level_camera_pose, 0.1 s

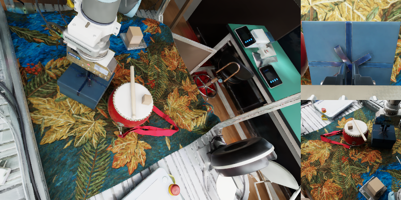R -5 556 345, 0 100 0, -94 0 35, 9. Camera 668, 36 83 43, 92 -40 0
R499639336500600500406500535009

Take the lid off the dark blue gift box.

R499632336500600500406500535000
